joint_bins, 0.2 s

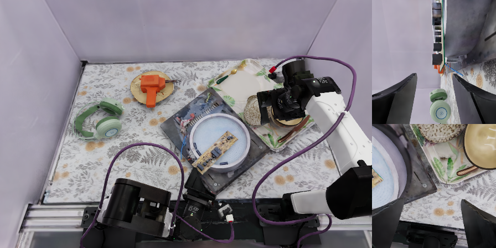R joints 7 80 74 -59 -2 -2, 289 -266 180, 40 6 -91, 15 -99 0, 84. L joints -101 116 26 83 -78 80, 119 6 96, 92 -38 -3, -5 -4 -100, 52. Camera -127 25 847, 51 2 -86, 0 -100 -2

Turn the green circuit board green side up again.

128 128 128 128 128 128 254 137 129 128 131 142 131 155
